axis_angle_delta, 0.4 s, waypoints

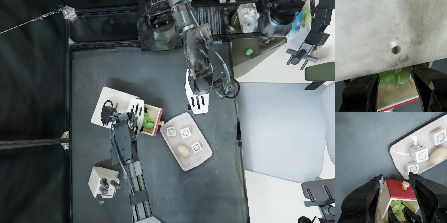R -95 -108 162, -4 18 -98, -3 98 18, 37. L 95 -81 77, -11 -25 -96, -29 -92 27, 43. Camera -1 -1 810, -1 -12 -99, -100 7 0

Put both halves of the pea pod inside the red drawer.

right position: 0.0 0.0 0.0; rotation: -0.27 0.61 0.74 0.4; gripper: 3.7
left position: -0.9 -0.1 -1.2; rotation: -0.30 -0.88 -0.36 2.4; gripper: 5.7
